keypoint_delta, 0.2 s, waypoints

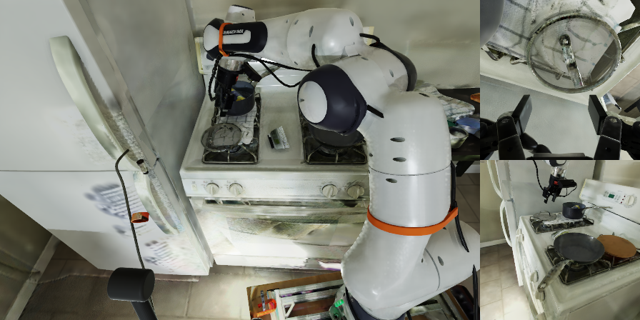R -127 547 783, -32 94 -14, 35 -2 -94, 65. Camera 700, -7 72 69, 100 9 0

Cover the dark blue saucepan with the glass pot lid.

R486523481484498466539501488
